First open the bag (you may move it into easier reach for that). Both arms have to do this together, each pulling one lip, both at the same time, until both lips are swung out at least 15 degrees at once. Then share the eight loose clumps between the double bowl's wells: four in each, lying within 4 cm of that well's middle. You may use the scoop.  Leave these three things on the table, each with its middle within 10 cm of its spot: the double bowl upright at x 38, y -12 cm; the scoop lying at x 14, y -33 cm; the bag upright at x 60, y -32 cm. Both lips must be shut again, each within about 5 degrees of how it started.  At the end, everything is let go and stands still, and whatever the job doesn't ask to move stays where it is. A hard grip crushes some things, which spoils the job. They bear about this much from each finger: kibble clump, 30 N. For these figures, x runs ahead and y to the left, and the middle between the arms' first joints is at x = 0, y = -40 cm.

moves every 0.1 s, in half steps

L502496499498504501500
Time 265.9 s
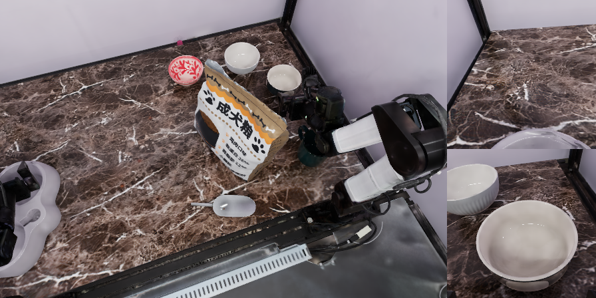C565 R555679386472539588596509526093 L360676316455535582589510545094

L500494497495508503500
L501486494489516505500
L505474494485524510500
L511462495480536514500
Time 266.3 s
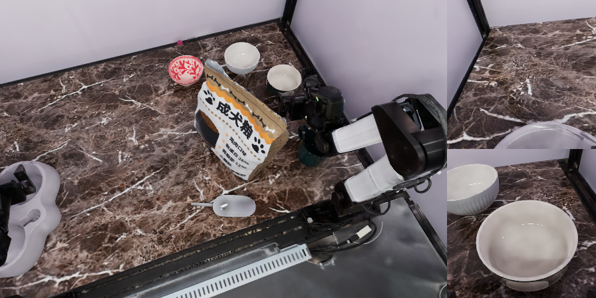C565 R555679386472539588596509526093 L359675314458538582590513541094

L515458497474546516500
L516460498468552517500
L522466497464556518500
L530482491461558518495
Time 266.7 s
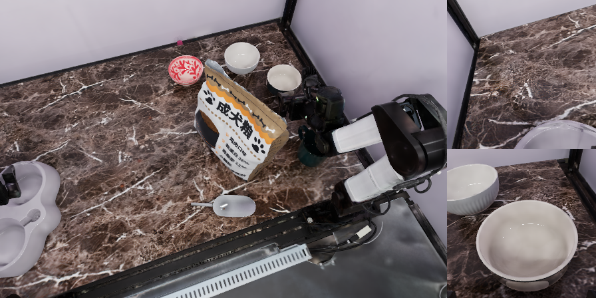C565 R555679386472539588596509526093 L358668313469545584595523522093

L533492484460560516495
L532498480460560516494
L532498480462560515500
L532494480464560515495
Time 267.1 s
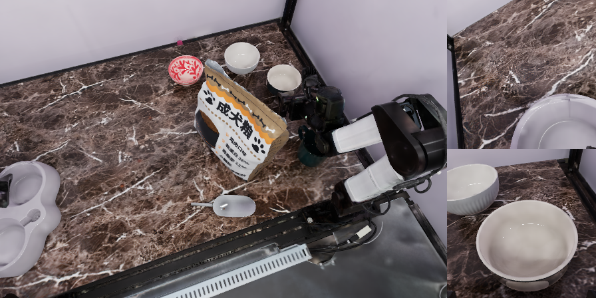C565 R555679386472539588596509526093 L359667310484559580595532495087

L531494478466560514500
L529500475466560514500
L530504474465560513500
L531502471465560513495
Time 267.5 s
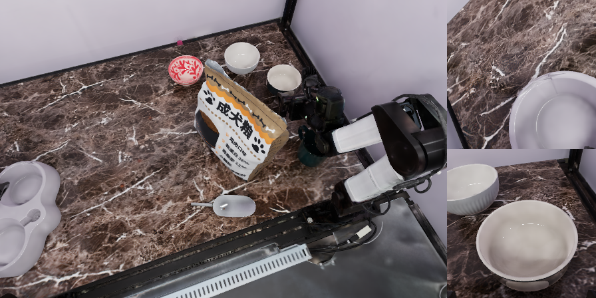C565 R555679386472539588596509526093 L360667307497570571588536468084

L531498471465558513495
L528496470468558513494
L527498469466558511500
L526498464466556511500
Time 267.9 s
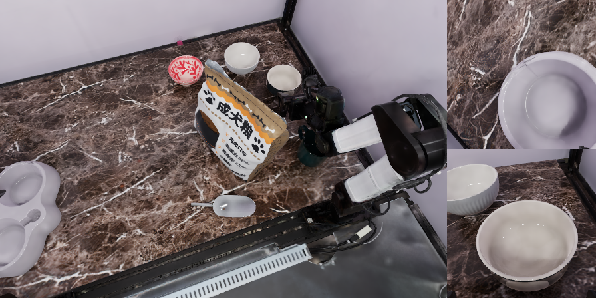C565 R555679386472539588596509526093 L362667305507581558575535443078

L523498464465556510500
L522496462465554513495
L520496462463554514495
L520498459463554514494
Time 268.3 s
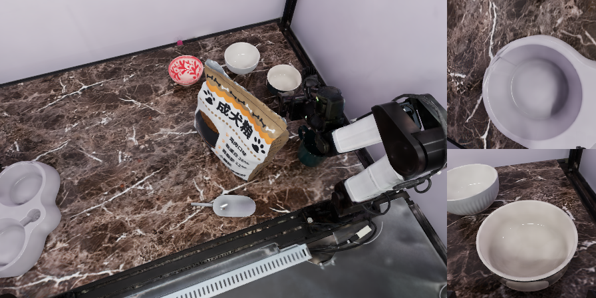C565 R555679386472539588596509526093 L362666302512589544558530424073

L523496459462556515500
L524496458460556513500
L523496457460554513500
L521496463470540509500
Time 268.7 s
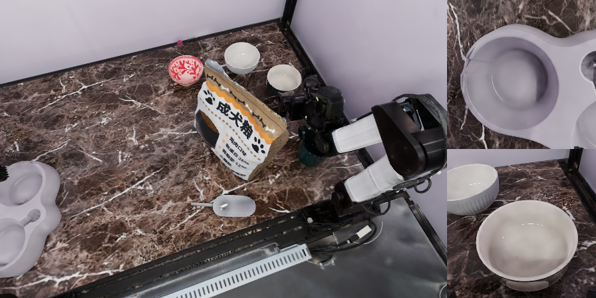C565 R555679386472539588596509526093 L363666299513595527537520409071

L520496462471540508495
L518494463470540509495
L514490471473536507500
L515490470471538508500
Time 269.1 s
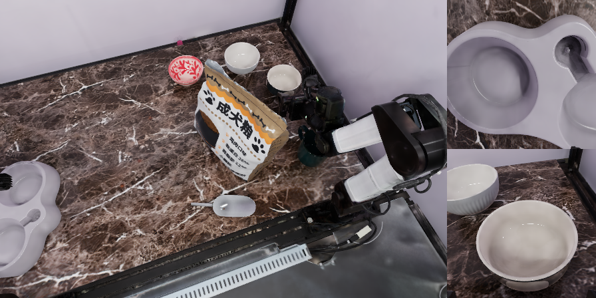C565 R555679386472539588596509526093 L364667296511598515522512403066

L515492465469540507500
L516490467472536505500
L513492474478526503500
L513492476486516500500
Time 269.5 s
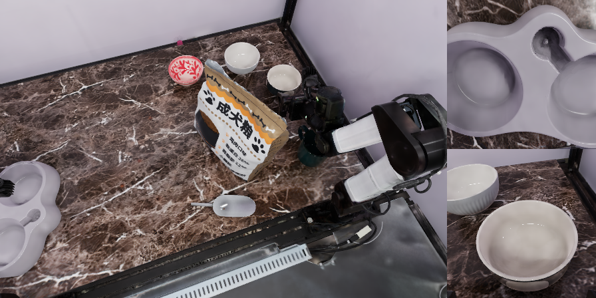C565 R555679386472539588596509526093 L364667294508600505510504401066

L512490482489512498500
L514490485490510497500
L515490487492510496500
L512492489493508497500
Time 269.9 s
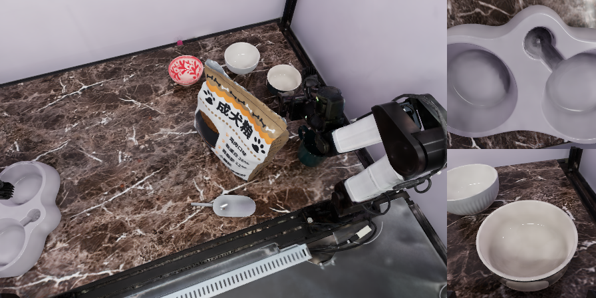C565 R555679386472539588596509526093 L365666293508600502506502400066

L509496491495504496500
L505498494
hold
hold
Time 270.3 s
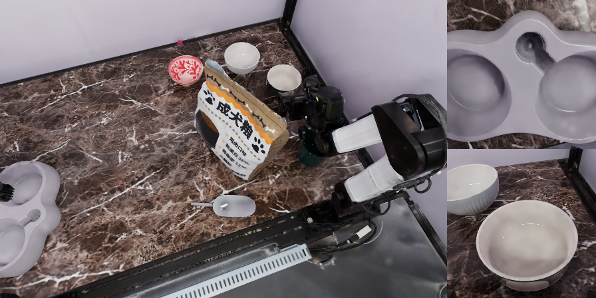C565 R555679386472539588596509526093 L366666291509600499505499400066

hold
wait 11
L500518503
L498534501
L498564501
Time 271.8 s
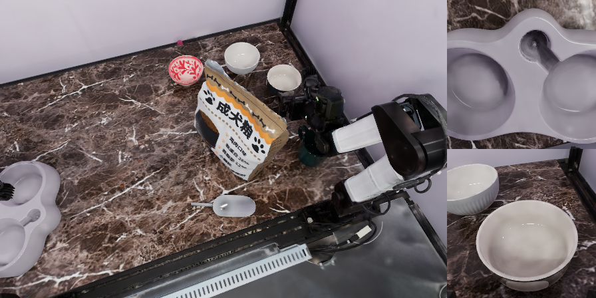C565 R555679386472539588596509526093 L365667292509600501505501400066

L500592493497498500500
L500590493
L498588497
L494582502
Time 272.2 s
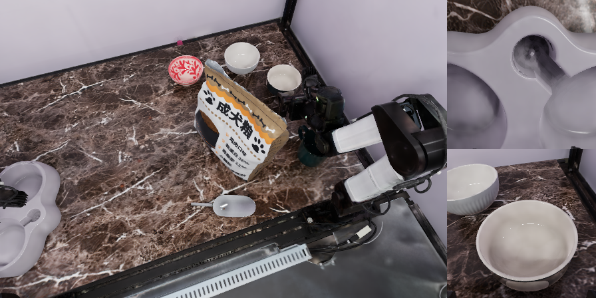C565 R555679386472539588596509526093 L366679291510600499505499400066

L494582499
L496580498
L496556498
L496544498
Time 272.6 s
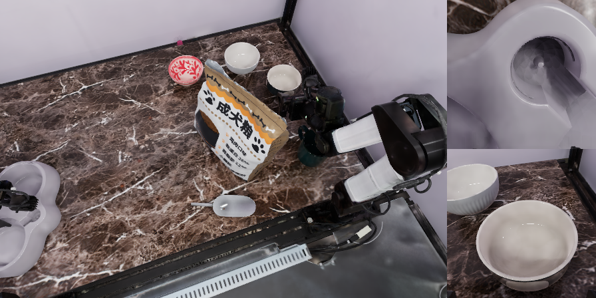C565 R555679386472539588596509526093 L366688292509600500505499400066

L497536495
L500530490
L501526484
L501518484
